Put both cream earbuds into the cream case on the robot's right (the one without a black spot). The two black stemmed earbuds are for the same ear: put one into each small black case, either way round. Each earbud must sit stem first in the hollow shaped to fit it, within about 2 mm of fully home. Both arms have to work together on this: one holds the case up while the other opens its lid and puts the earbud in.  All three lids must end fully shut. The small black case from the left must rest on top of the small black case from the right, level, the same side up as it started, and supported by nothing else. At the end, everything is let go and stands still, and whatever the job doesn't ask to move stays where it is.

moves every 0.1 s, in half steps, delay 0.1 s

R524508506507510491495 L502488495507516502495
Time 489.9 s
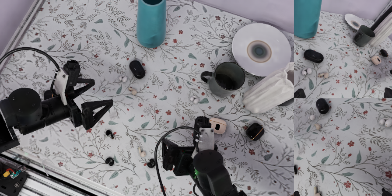C574 R523663266468568566592539505094 L473646295581535546558458431093

R549516511516520479495 L506478487513530501495
R571524518523530470492 L508466482520544503492
R581516527531534465492 L512452476526552501492
R583506537538536464492 L517440470530558499492
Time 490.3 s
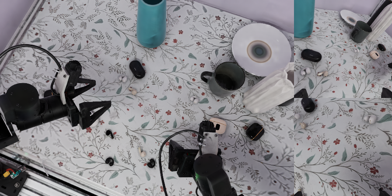C574 R529669265479569569595531498085 L473646294585537539552461424085

R583504539540538464492 L520428469531562497492
R584502541539538462492 L520426467533564496492
R586498540539540462492 L517430466531564497492
R588492540541540461495 L516438464530564499492
